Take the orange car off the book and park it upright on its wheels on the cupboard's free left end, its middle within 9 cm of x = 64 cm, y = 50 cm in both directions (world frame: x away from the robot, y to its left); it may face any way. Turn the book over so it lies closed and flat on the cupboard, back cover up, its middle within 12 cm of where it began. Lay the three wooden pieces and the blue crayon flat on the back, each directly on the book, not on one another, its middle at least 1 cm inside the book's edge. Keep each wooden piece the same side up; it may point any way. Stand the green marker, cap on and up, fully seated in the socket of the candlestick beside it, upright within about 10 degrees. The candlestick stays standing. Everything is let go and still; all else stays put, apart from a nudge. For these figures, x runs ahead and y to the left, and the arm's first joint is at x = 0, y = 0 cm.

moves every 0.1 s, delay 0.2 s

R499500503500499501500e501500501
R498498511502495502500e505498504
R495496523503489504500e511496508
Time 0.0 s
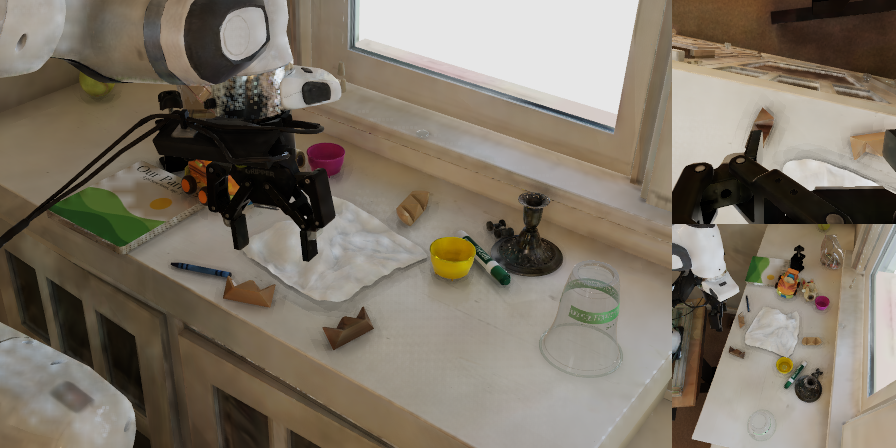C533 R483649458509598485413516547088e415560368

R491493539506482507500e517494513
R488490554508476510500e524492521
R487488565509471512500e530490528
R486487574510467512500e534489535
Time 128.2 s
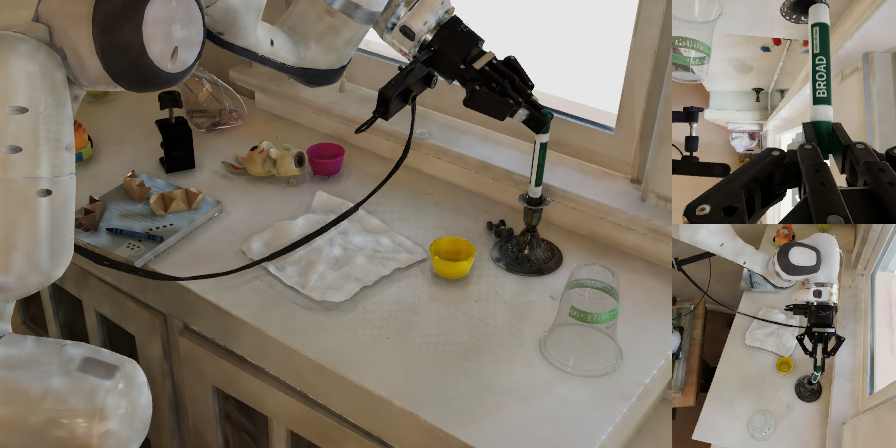C533 R565628502575547454552502586017e447572437

R499494491501503499490
R498494492
R498495494
R497496496
R498497498
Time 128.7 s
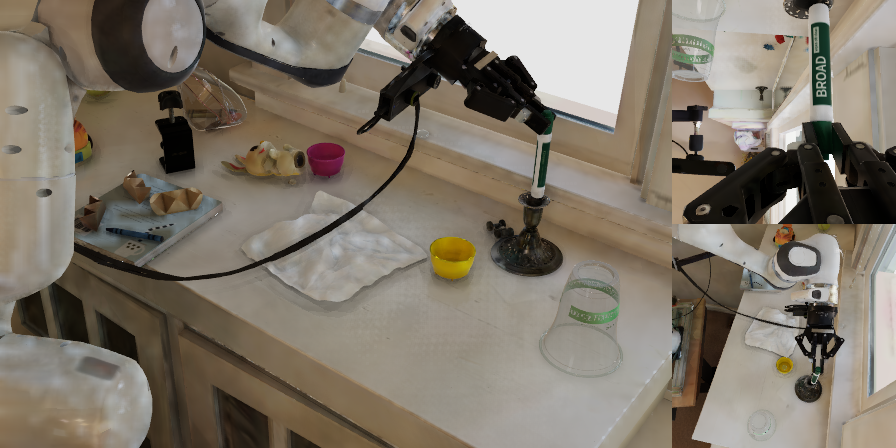C533 R566628500575547452553501585017e447572436

R498499499
hold
R499502499
R499502499
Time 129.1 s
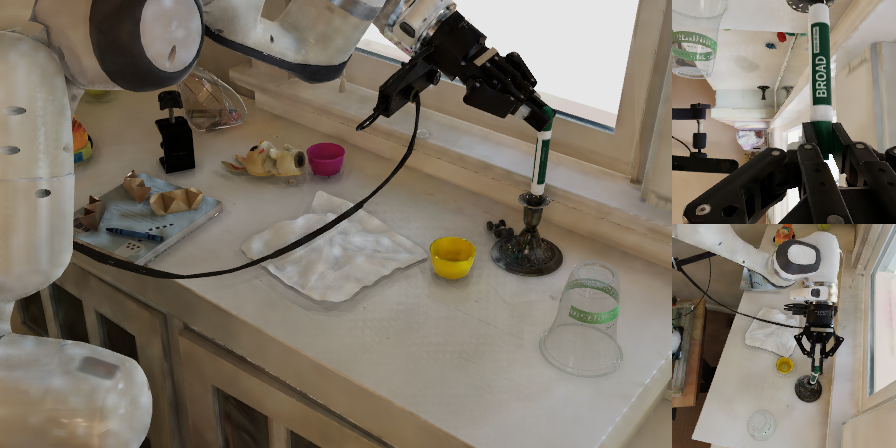C533 R565626500574547452554500584017e447571436

hold
hold
hold
hold
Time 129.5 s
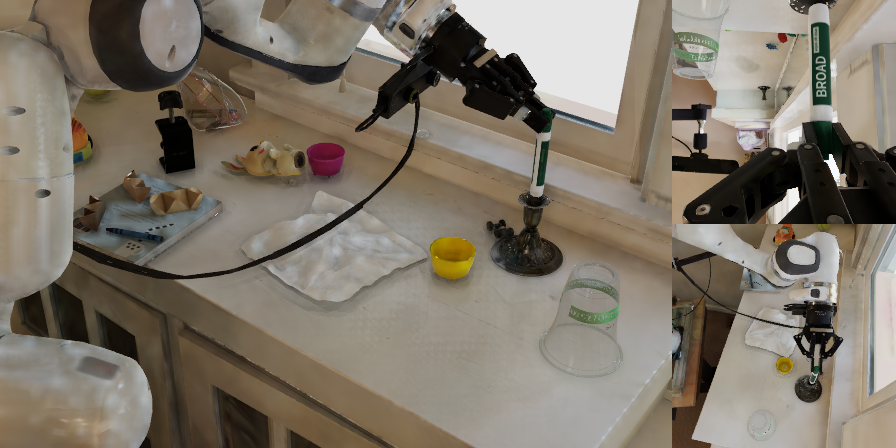C533 R565627499574547452554501584017e447571436

hold
R500503500
R499506499
R499508499
R499509500
R500509501
R501508502
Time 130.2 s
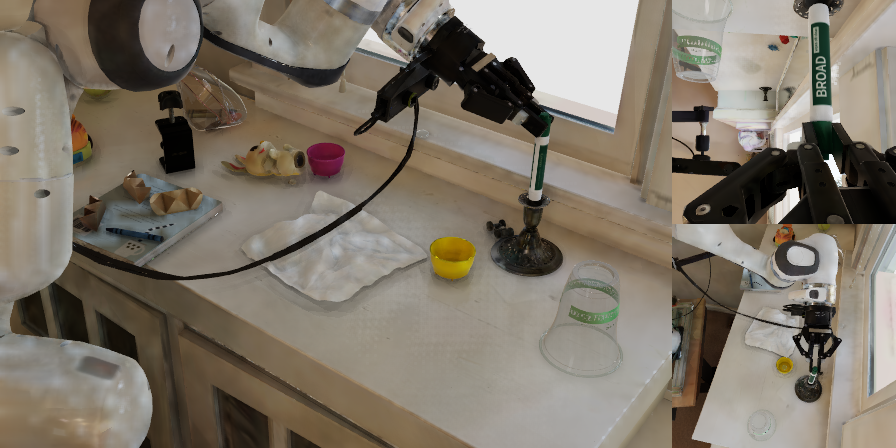C533 R565628499574547452554501584017e446571436

R502509503
R502510503
R503510504
R503511504
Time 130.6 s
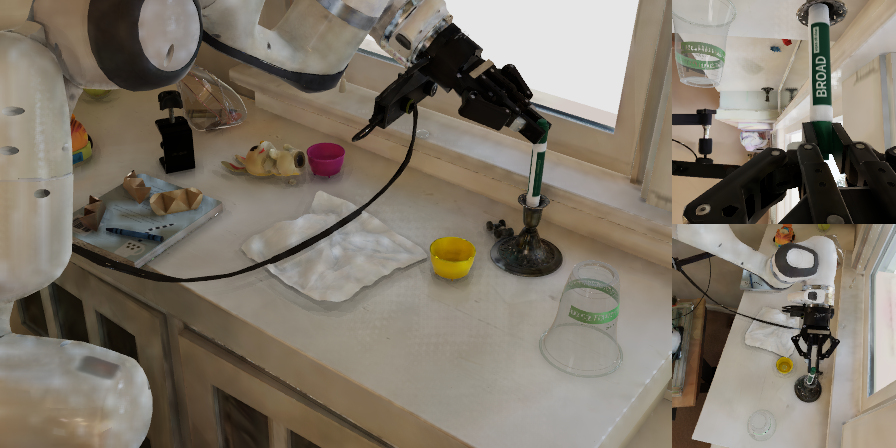C533 R564630498574547451555501584017e446571436

R504512505
R504512505
R504512506
R504513506
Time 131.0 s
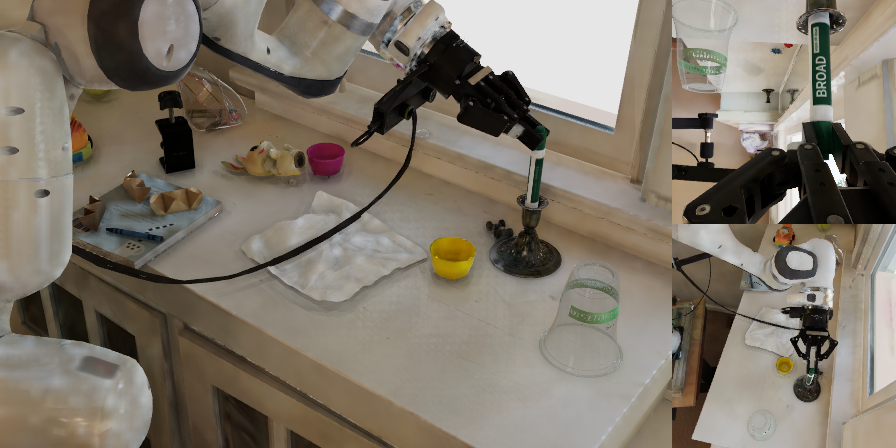C533 R564632498574547451555501583017e446571436

R505512506
R505513507
R505514507
R505514507
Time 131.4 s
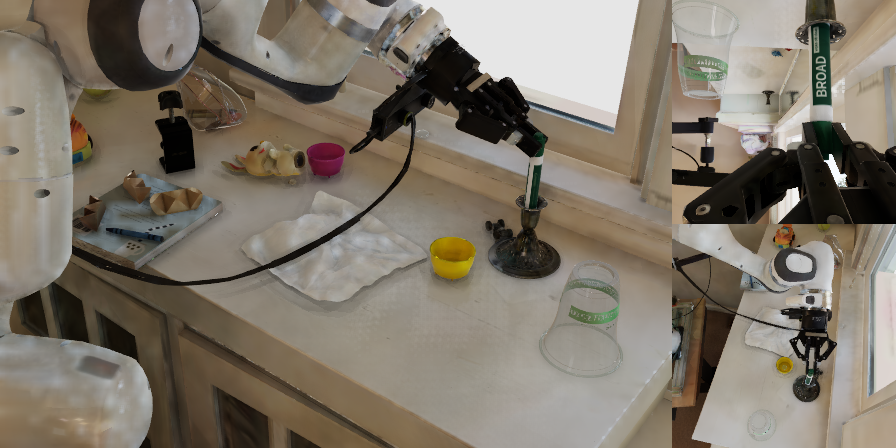C533 R563634497574547451555501584017e446571436

R506514507
R506514507
R506516507
R506516507
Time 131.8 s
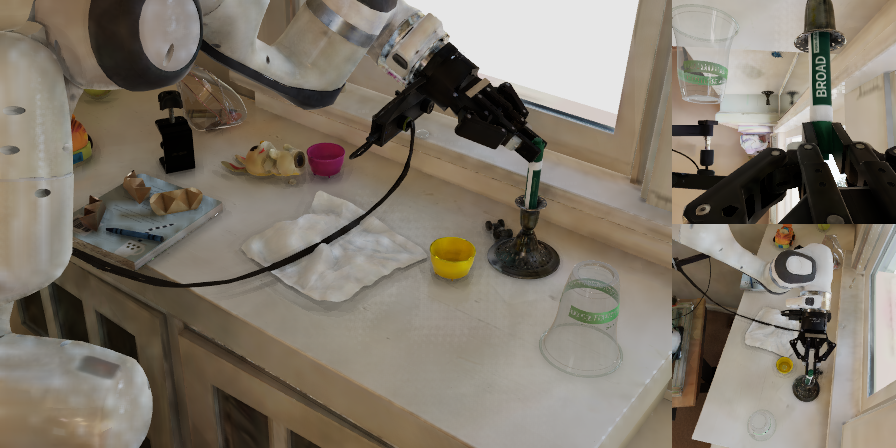C533 R563636497574547451555501584017e446571436

R506516507
R506516507
R506516507
R500500500500500500490
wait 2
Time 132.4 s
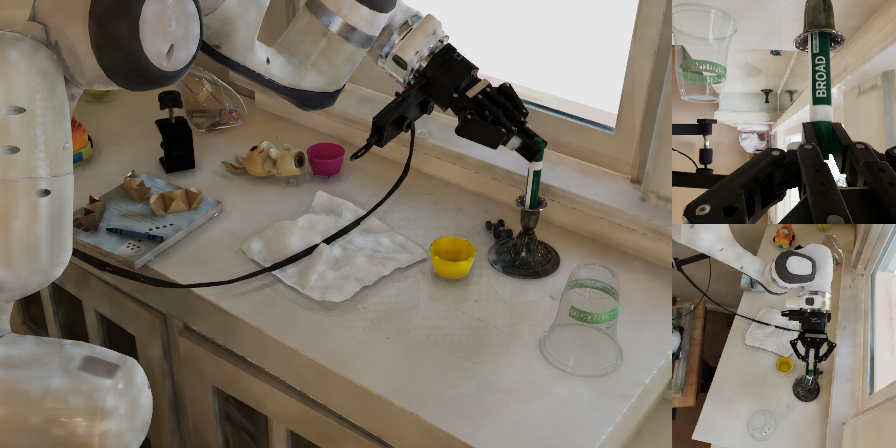C533 R563636498574546451555501584017e446572436

hold
R500500500500500500533
R500500500500500500533
R500500500500500500533
R500499500500500500524
R501498501500500500515
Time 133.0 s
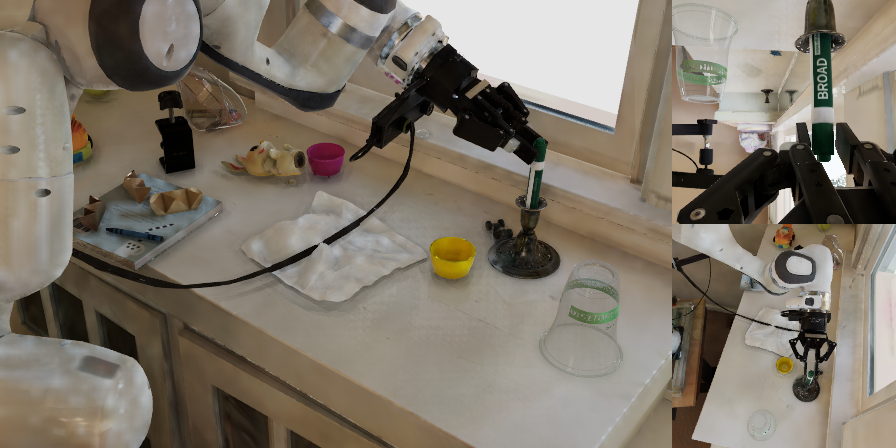C533 R563636497574546451555501584030e446572436

R501498501500500500507
R501498501
R501498501
R501498501
